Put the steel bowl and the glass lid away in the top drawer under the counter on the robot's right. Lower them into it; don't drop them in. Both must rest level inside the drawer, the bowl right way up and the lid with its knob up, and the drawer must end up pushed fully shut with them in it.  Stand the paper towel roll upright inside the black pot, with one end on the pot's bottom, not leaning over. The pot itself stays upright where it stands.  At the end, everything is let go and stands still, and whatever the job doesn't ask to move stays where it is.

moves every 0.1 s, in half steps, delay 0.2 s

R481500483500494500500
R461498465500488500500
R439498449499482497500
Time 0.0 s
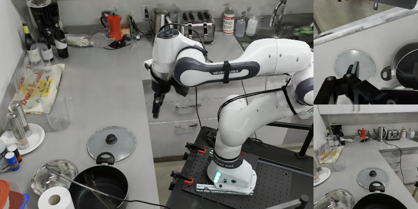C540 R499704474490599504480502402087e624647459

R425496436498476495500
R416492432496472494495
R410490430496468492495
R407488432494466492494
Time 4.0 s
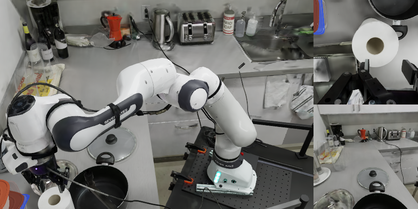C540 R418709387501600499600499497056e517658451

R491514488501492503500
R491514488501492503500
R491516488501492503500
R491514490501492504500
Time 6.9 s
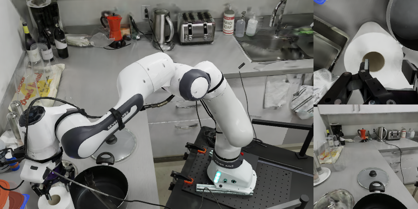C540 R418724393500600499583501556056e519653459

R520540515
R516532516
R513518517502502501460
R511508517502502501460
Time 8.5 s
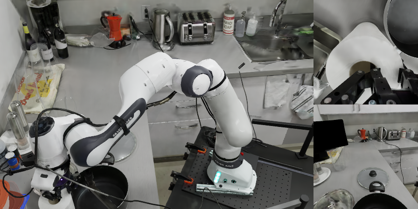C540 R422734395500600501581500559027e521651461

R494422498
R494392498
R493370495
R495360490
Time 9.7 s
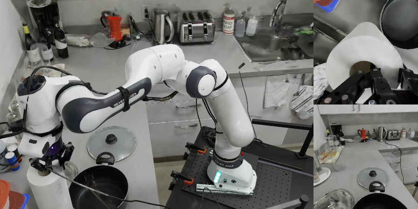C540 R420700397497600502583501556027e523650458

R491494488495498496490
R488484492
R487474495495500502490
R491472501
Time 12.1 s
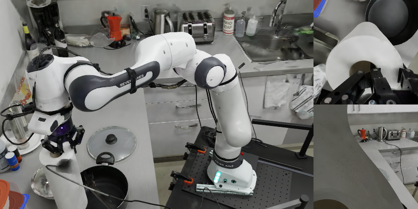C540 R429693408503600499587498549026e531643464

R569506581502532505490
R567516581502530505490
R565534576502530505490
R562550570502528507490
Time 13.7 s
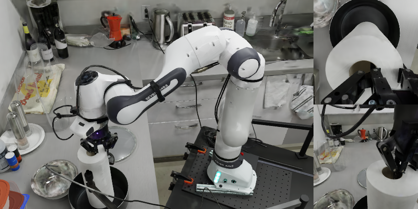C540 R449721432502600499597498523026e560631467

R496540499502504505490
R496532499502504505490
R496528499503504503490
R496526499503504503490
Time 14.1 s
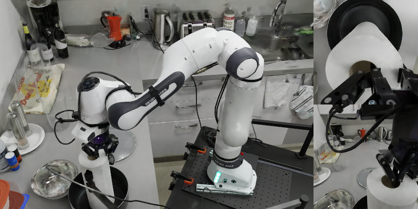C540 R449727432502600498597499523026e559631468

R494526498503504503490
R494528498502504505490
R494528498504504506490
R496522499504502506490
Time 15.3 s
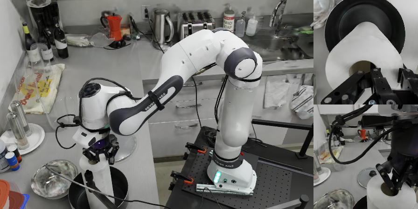C540 R449732431501600499598499522026e557631468

R498502506
R499500504
hold
hold
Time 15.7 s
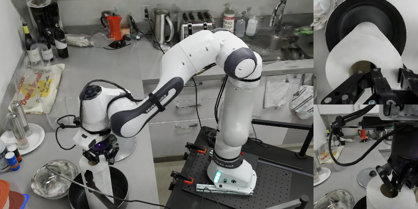C540 R449733431500600500598500521026e557632468

hold
hold
R500500500500500500529
R500500500500500500529
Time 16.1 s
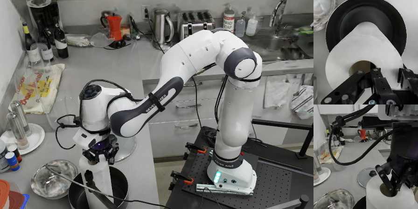C540 R448733432500600500598500521026e557632468

R500500500500500500529
R502500501500500500520
R502500501500500500510
hold
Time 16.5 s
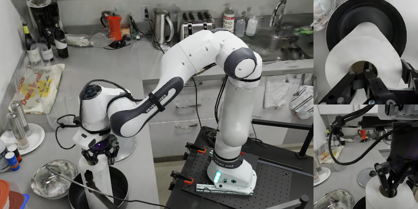C540 R448733432500600500598500521050e557632468

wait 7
R502470501
R502440501
R506402513500502500500
R515374524499506497500
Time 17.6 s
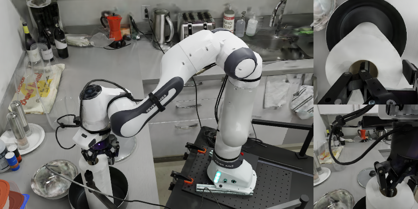C540 R448733432500600500598500521056e557632468

R527386545497508497500
R535408559496510494500
R543440572494510494500
R547462578494508494500
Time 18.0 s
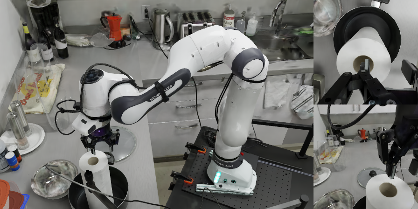C540 R449720435497600502598502518056e563630467

R551480579494508494500
R556490581494508494500
R559498580494510494495
R560502578493510495495
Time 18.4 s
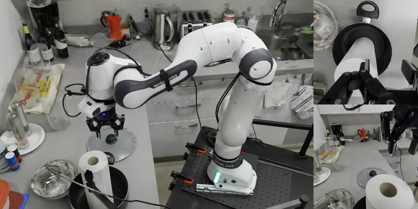C540 R453712449498600503599502510056e572630467

R558508577491510495500
R557512575491510497500
R555516574492512497500
R551518573492512499500
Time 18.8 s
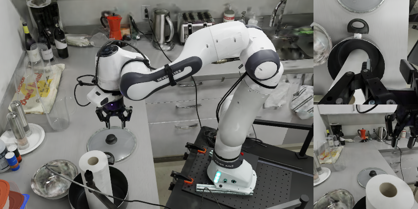C540 R460713463499600503600501503051e579630467

R547522571492512499500
R545526573493512502500
R540530573493514502495
R540532573493514502495
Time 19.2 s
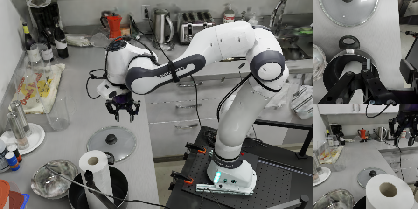C540 R466715474501600503600499495051e584630466

R538532575495514502495
R538534575495514502500
R537534576497514503500
R536536578497514503500
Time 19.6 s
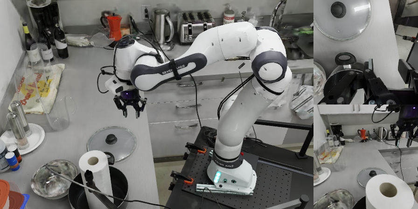C540 R473721487501600501599499484045e588631466

R537536581497514501500
R537538581499514502500
R536538580499514502500
R536540580499514502494
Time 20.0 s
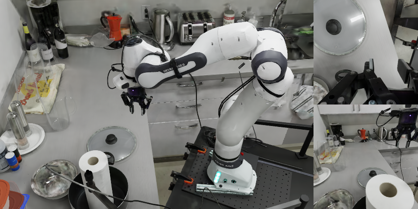C540 R478727499501600500596499473044e589631466

R536540580499516502494
R534540580499516502500
R533540581498516499500
R533542581498516499500
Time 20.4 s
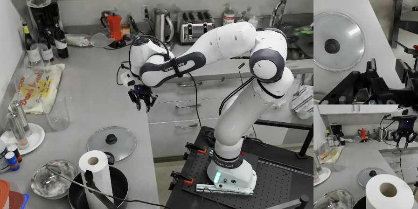C540 R484733511500600501593500463038e589631466

R530544583498516499500
R529548582498518499495
R528550584498518499495
R528550584498518499500
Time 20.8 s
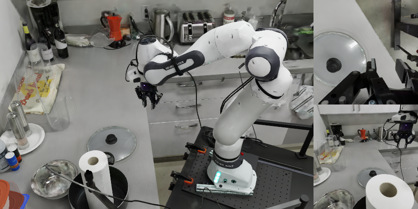C540 R489738523500600501589501454037e587631467

R530550585498520499500
R529550586499520497500
R530548585499520497500
R529548586499520497495
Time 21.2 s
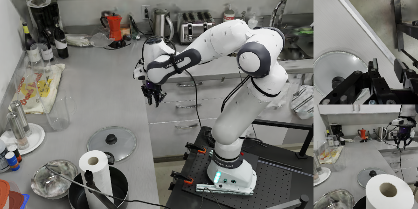C540 R494745534499600500583501444032e583630470

R528548588499522497495
R528546590499522497500
R527546592499522497500
R525544593499522497500
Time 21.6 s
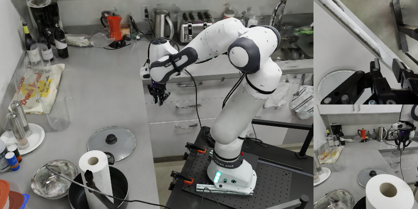C540 R500751545499600500576501435027e578630475

R524544595503522499500
R523546597504522499500
R525546598506522500495
R527546598508524501495
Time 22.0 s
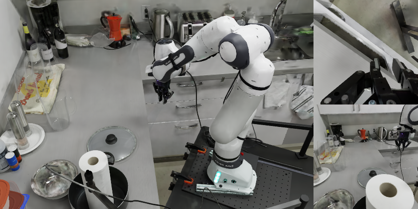C540 R505757555498600500569501428027e574630480

R527544598512524502500
R529544599514524503500
R529544599516522503500
R531544600518522504500
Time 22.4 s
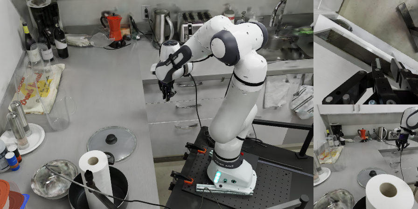C540 R510763569496600506559508420022e569631487

R532544602520522503500
R534544603522522503500
R535544601523522502500
R535544601523522502500
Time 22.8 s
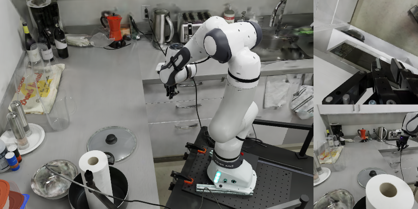C540 R515769582493598517549518415022e564633493

R536546604525522502500
R535546605527522503500
R535546605527522501500
R537548606528522499500
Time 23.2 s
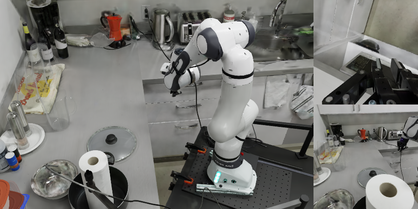C540 R520773592492596528540528413022e560635499

R533548607528520499500
R528546607529518497500
R530546608529518497500
R531546610529518495500
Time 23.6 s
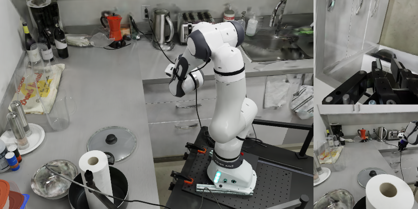C540 R527779606494590543528543414022e551641508

R533546611531520496500
R534546614531520496500
R532548615532518494500
R532548615532518494500
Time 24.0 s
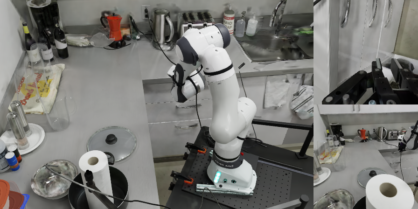C540 R532784618497584555520554418022e541650516

R534548616532518492500
R532546615532516492500
R530548614532516492500
R528548614530514492500
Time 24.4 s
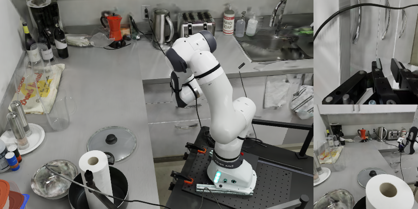C540 R538790630504576565513564424022e531664523

R528548614530514493500
R526548613528512493500
R515536590523508493500
R512534582521506495500
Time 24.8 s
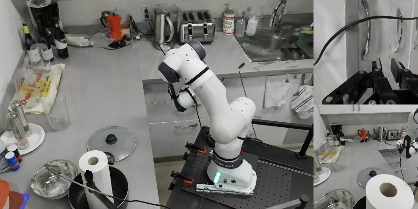C540 R543797642511568572509572431022e524680528

R509532577519504494500
R508528573518504496500
R506522561514504496500
R504522554512504496500
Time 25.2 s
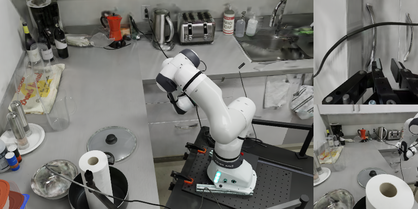C540 R546802650515563576508576436022e521692531

R504518550511504498500
R504516548510504497500
R504516544508504496500
R505516540508504496500
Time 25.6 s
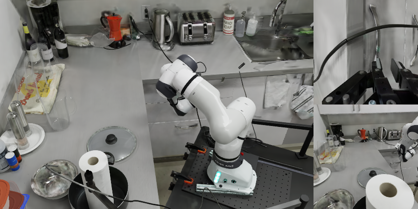C540 R547805656517559579507579439022e519701532

R504518537506504496500
R504518537505504498500
R503516535505504498500
R501510532e495544496
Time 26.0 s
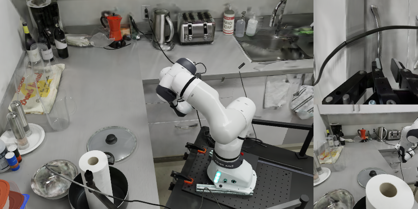C540 R548807658517557580507581441022e519705533

R501508528
R500504523
R495504520
R494504517
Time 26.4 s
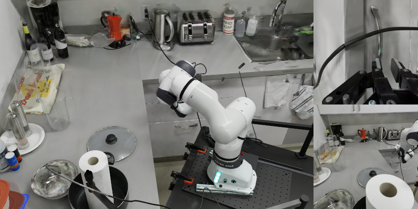C540 R549808660518555581506582443022e519709533

R494502517
R495502515
R497502509
R501502504
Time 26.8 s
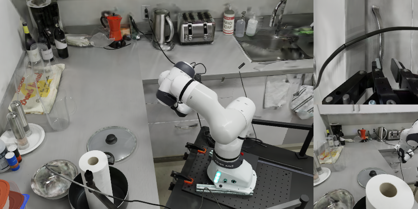C540 R548809661519555581506582443022e519711533

hold
hold
hold
hold
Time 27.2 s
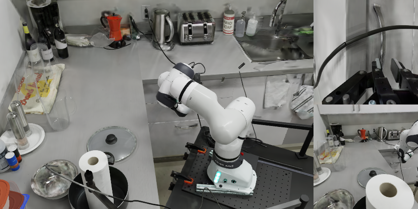C540 R548809663519555581507582443022e518712532

hold
R501508509
R502518520
R503526529
R505530535
R505528534
R506524532
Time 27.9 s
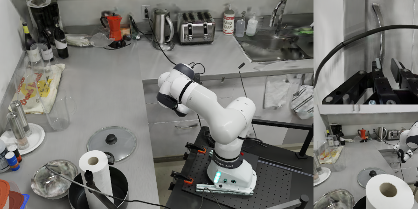C540 R548811664520556581507581442022e519714533

R507520530
R505516527
R505512523
R505512523
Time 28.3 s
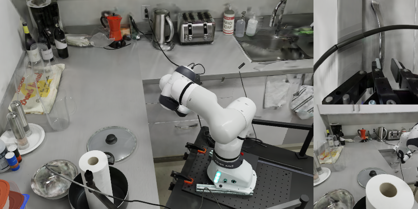C540 R548814668520556581507581442022e521718535

R507512523
R505510521
R505506517
R504504512
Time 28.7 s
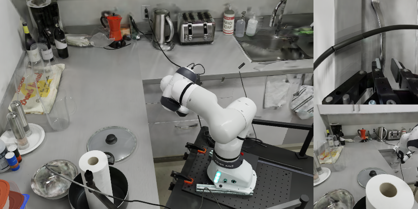C540 R549816670520555581507581442022e523720536

R505502510
R504502508
R506502508
R504500506
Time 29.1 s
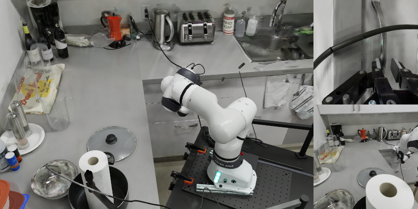C540 R549816671519555581508581443022e524722536

R502500505
R501500503
hold
hold
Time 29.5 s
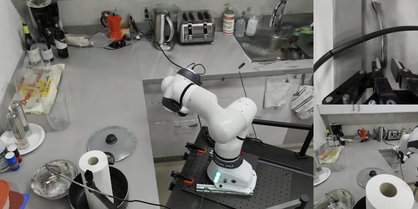C540 R549816672520555581507582443022e524722536

hold
R501500498499498497477
R501500498499498497477
R501500498499498497481
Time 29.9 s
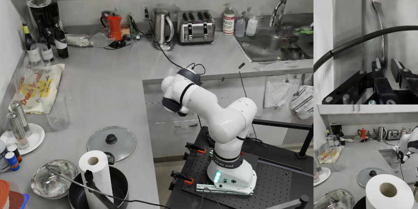C540 R549816672519555581506582443022e524723537

R501504496498498499486
R501504496498498499486
R501504496498498499486
R501504496
R501504496
R501504496
R501504496
R503504480496500499490
R504504463492500497490
R509504438489500496490
R512504411485502495490
R515504384479502493490
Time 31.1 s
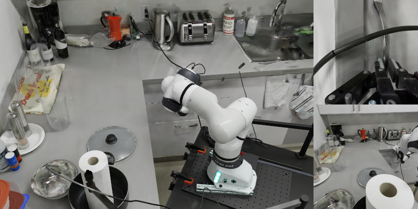C540 R549816672519555582506582443013e524723537

R518504364475502491490
R520504352472502490490
R520504346472502490490
R521504342470502489490
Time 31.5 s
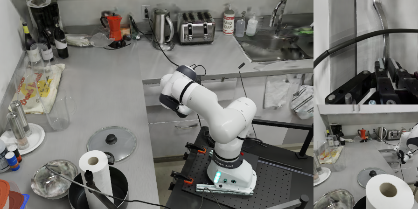C540 R550816664521558579506580440013e521716535

R521504342469502491490
R522504340469500491490
R520504340469500491490
R520504340469500491490
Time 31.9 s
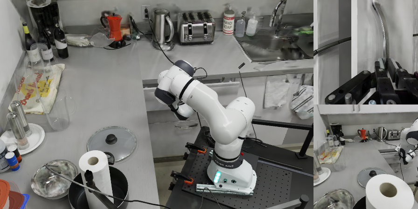C540 R552816650524564573507574433013e517706531

R520504340469500491490
R520504340468498493490
R520504340468498493490
R520504340468498493490
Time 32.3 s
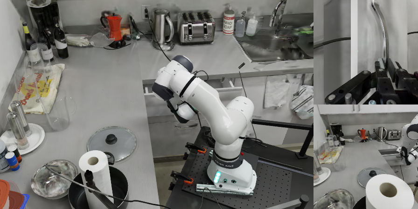C540 R554816635526569567508568427013e515697527

R521504338467498493490
R521504338467500493490
R521504336466500494490
R519504335466500494490
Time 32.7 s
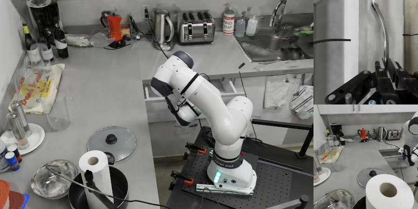C540 R556816621527575561510561421012e514689523

R519504335466500494490
R516504362470500496490
R516504370472500496490
R514504380472500496490
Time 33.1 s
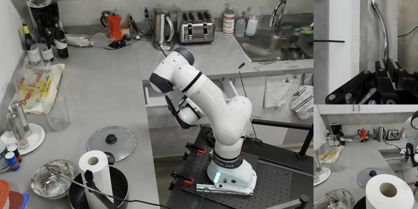C540 R558815607529579553510553416012e514682519

R514504386474500495490
R512504398478498497490e506456470
R510504404480498497490
R510504410480500497490
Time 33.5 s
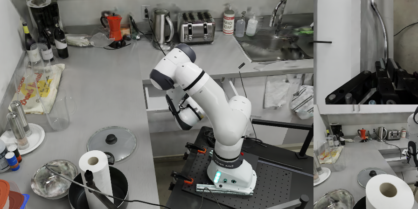C540 R559815598530582548510547413011e514677516

R509504414482502498490
R509504419484502499490
R509504420484502497490
R508504422484502497490
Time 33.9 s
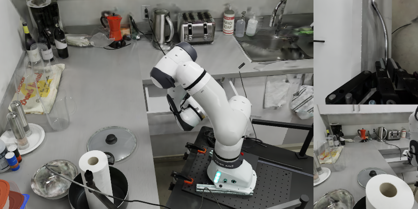C540 R560815592530584544512543410011e515674515

R508504422484502497490
R507504424485502499490
R507504431485502499490
R507504437487502500490
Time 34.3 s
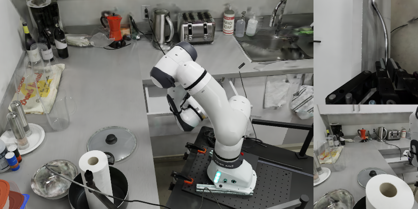C540 R560815589531585543512541410011e515673514

R506504441488502498490
R505504443490502499490
R505504444490502499490
R506504447490502499490
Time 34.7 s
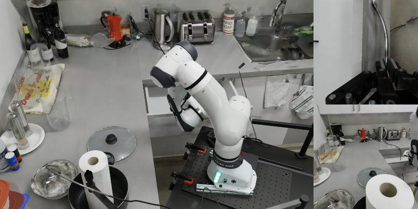C540 R560815588531585542512540409011e515672514

R504504451490502499490
R504504457492502499490
R503504461492502499490
R502504463494502500490
